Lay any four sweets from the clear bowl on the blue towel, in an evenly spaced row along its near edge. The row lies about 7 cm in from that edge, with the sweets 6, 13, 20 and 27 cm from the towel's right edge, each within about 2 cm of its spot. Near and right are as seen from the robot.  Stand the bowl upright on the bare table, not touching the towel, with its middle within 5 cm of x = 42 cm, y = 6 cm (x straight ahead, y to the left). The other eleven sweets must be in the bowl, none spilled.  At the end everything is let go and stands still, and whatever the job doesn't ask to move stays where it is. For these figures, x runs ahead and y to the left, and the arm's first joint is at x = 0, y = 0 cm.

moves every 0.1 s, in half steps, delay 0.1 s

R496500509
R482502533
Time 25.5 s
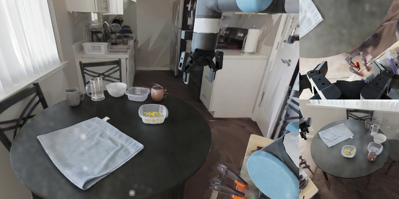C523 R544546397499600500597501526085

R465508572500498500500
R442518618500496500500
R422532665500494500500
R404554708500492498500
R392582740500492498500
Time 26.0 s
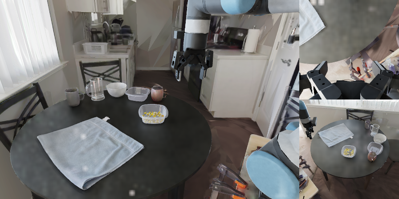C523 R536548413499600500596501528085

R415574694498494498500
R414600708498492498500
R416626717498492498500
R436608674500494500500
R435634686500494500500
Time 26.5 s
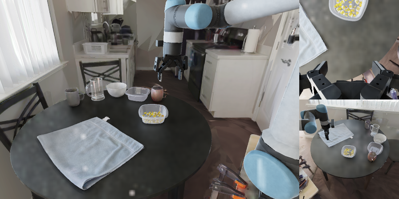C523 R522561445500600500595500532085

R439656687500494500500
R452628647
R454644648498494500500
R461646635
R468644622498494498500
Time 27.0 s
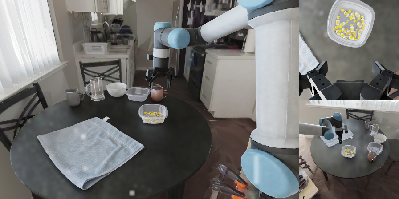C523 R514581469499600500594500534085

R476620597
R485586564
R491554539
R498530520
R500518510
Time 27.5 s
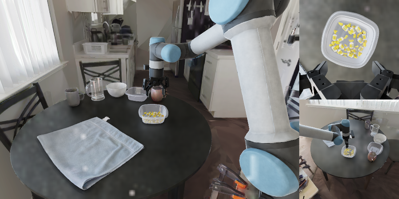C523 R511595481500600500593500536085

R501510504
R502508502
R502506500
R502504500
hold
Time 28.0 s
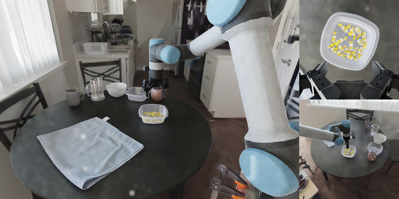C523 R511596481500600500593500536085

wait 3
R498500500500502500500
R496504499500508500500
R494508501500518500500
R487514501500530500500
R483522504500542500500
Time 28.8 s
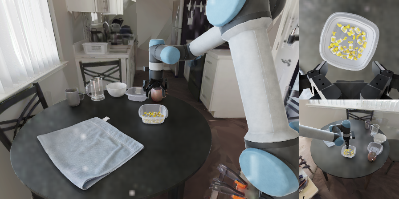C523 R511597482501600500595500532085

R476528505500552500500
R472534504500562500500
R468538505500568500500
R466540505500574500500
R464542504502578500500
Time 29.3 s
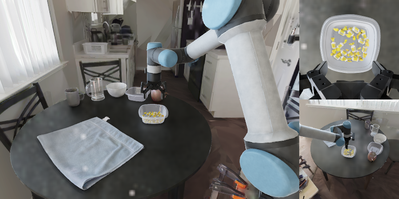C523 R507602482501600500600499502085

R464544504502580500500
R464544504502580500500
R467544503500576500500
R469542503500572500500
R471538502500566502500
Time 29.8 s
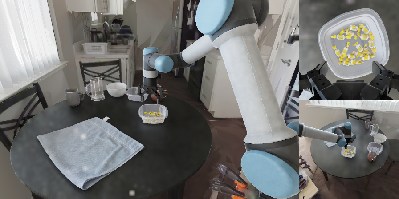C523 R502608483501600500592499462085

R473534500500558502500
R478528499500546502500
R482520498500534500500
R488514499500522500500
R490508498500512500500
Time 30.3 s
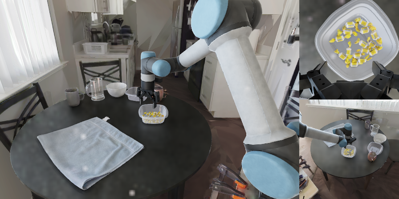C523 R499612483500600500579500439085

R494504499500506500500
R496502499
hold
hold
hold
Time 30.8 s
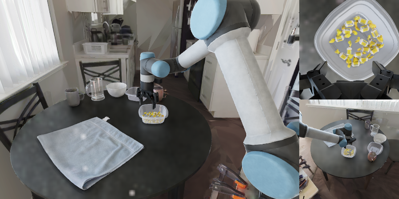C523 R499613483500600500578500437085

hold
hold
R503510505500502500460
R506520508500504500460
R511530513500506500460
R515538516500508500490
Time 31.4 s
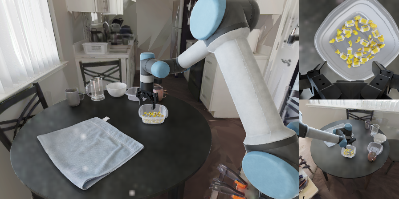C523 R499614484500600500577500436077

R516542518500508500460
R519546517500510500462
R517544516500508500477
R514546511500506500479
R511546507498504500482
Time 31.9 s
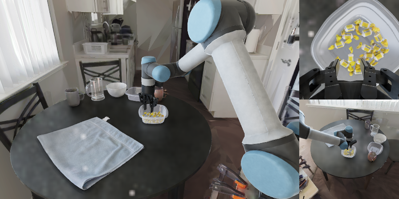C523 R501620487500600500575500433031

R510548502498504500492
R508550500
R507546497
R505542497
R505534497
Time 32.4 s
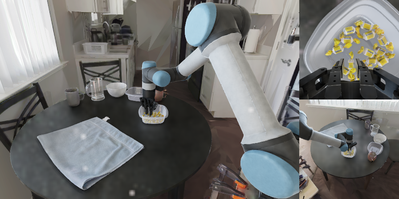C523 R501627487500600500574500432023

R505528497
R505520497
R505514497
R505510497
R505508497
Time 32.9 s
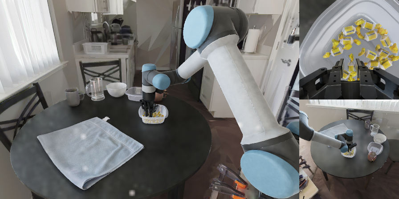C523 R501630487500600500574500432023

R504506499500500500477
R502504498500500500477
R502492498500500500477
R500480500
R500466500500500500484
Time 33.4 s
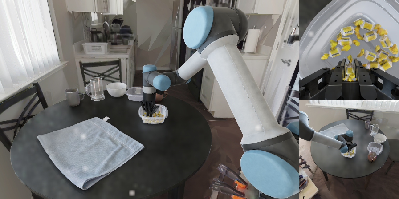C523 R502630487500600500573500432013

R500456500500500500487
R498446502500500500487
R497440503502500500487
R497436505
R497440505
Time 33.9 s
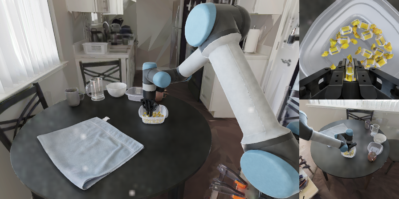C523 R502626486500600499573499432013

R497438505
R497438505
R497436505
R497434505
R497434505
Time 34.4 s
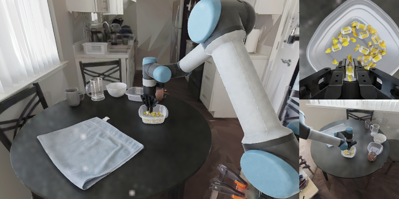C523 R502619486500600499573499432013

R497444505
R497456505
R497468505
R497476505
R497480505
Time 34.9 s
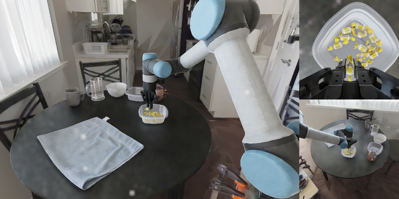C523 R502614486500600499573499432013

R497482505
R497488503
R498492502
hold
hold
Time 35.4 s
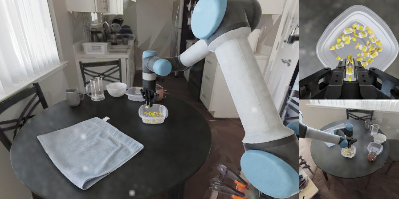C523 R502611487500600500573500432013

R498504498
R500504498
R500504500
R500504500
R500504500
R500504500
R500504500
R500504500
R488506489498492500490
R452508458498476500490
R399510411500450500490
R343514350500420500490
R295518285500390500490
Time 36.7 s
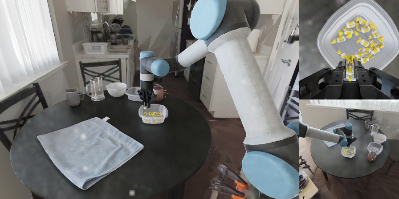C523 R494612481500600500582500442013

R329516315500408500490
R313520269500390500490
R366518322500418500490
R347520270498398500490
R389518321498422500490
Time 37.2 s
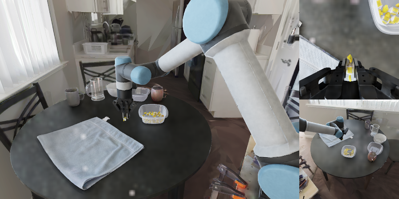C523 R467614451500600501600500490013

R371520264498402500490
R404516316500424500490
R394518265500406500490
R395520232500396500490
R419518279500414500490
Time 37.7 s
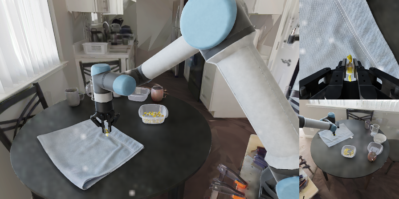C523 R449616418500600500593500536013

R430518269500412500490
R446518287500420498490
R460516323500434498490
R475512373500452498490
R487510423500470500490
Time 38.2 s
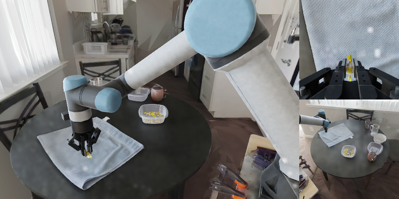C523 R440618387500600500570500571013

R495506460500484500490
R498504481500492500490
R500504490
R503504495
R503504497
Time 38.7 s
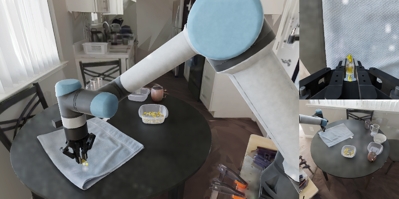C523 R439619382500600500565500576013

R502504498
hold
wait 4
R500510502
R500522502
R500534500
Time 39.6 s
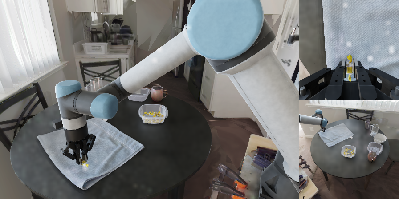C523 R439620381500600500565500576013

R500534500
R500534500
R500532500
R500528500
R500524500
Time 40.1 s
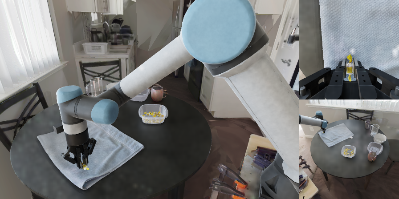C523 R439625381500600500565500576013

R500518500500500500514
R500510500500500500511
R500506500500500500511
R500504500500500500511
R500502500500500500511
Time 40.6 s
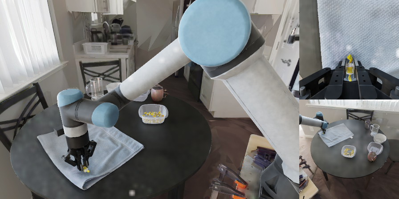C523 R439627381500600500565500576026

R500500500
R500490500
R500480500
R500468500500500500509
R500456502500500500509
R498446502500500500509
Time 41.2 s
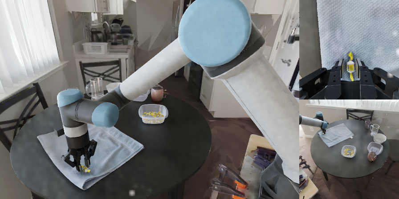C523 R439626381501600500565500576024

R497448503500500502509
R495452503
R495456503
R495464503
R495470503
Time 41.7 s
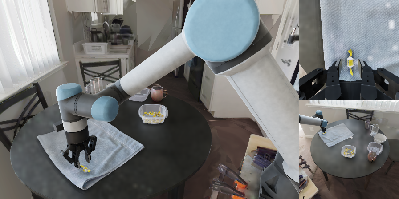C523 R440621381501600500565500576033

R495476503
R495480503
R495484503
R496488501
R498494502
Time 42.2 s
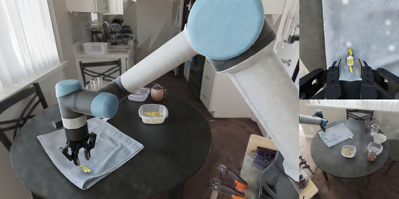C523 R439618381500600500565500576033

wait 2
R500504500
R500504500
R500504500
R500504500
R502504498
R502504498
R502504498
R508504520500502498500
R524502575500506498500
R553498654500512498500
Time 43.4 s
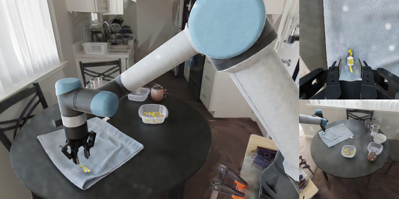C523 R439618383500600500565500576033

R596492743500518498500
R589492713500516500500
R630486767500520500500
R604486702500514500500
R652482752500518500500
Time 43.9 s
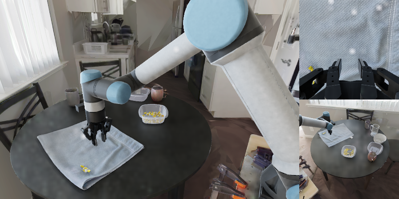C523 R452617416500600500571500570033

R621484691500514500500
R674482736500520500500
R640484679502516500500
R689482713502520500500
R650486661502514500500
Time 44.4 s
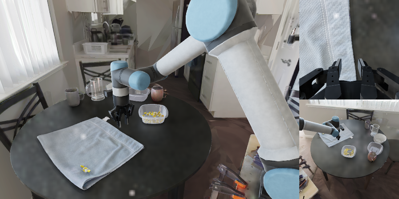C523 R474616448501600500577500564033

R692484683502518500500
R648486634500514500500
R677486643500516500500
R677486633500514500500
R658486610500512500500
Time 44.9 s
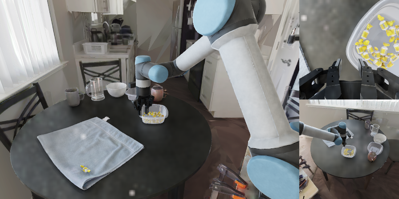C523 R499614472501600500582500557033

R616488578500508500500
R574490545
R540492523
R520494511
R509494504
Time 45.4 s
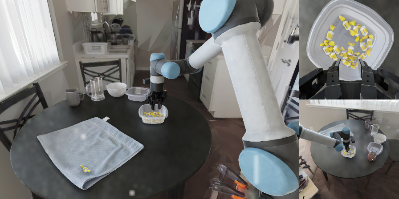C523 R513614481501600499584500554033

R504494501
R502494498
R500496498
hold
hold
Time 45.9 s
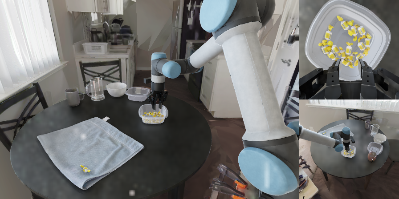C523 R514613481500600500584500554033

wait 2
R497512505500508500494
R491522510500516500494
R488532516500522500494
R487534520500522500490
R485538521502524500500
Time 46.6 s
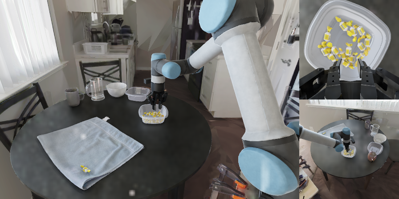C523 R513615482500600500587500548027

R484540523502526500500
R484544525502528500500
R484540523500526500500
R488544518500520500500
R491546512500512500500
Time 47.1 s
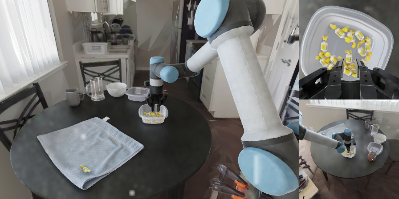C523 R511620485500600500593500536023

R494548509500506500500
R495548505
R497542503
R497538503
R498534502
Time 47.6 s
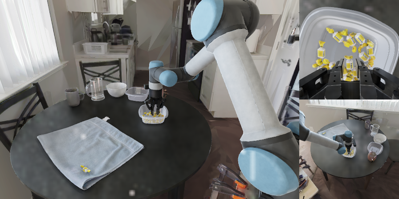C523 R511626486500600500594500534023

R498530500
R498528500
R498526500
R498522498
R500518498
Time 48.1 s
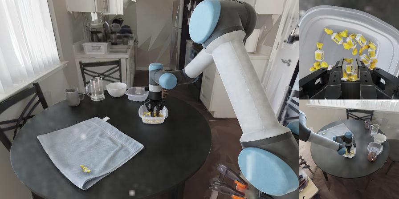C523 R511628487500600500594500534023

R500516498
R500514498
R500512498500500500477
R500510500500500500477
R500500500500500500477
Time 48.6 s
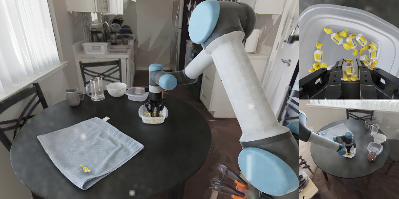C523 R511629486500600500594500534023

R500486500
R500474500498500500484
R500462500498500500487
R498450502500500500487
R497444503500500500487
